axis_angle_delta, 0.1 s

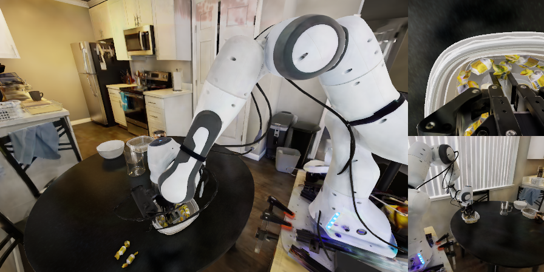R 501 297 16, -1 0 -100, 95 -30 -1, 13. Camera 139 592 578, 51 -76 -41, -83 -56 0

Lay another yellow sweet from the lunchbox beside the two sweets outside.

position: -0.4 -0.4 1.4; rotation: -0.84 0.34 -0.42 0.1; gripper: 0.0
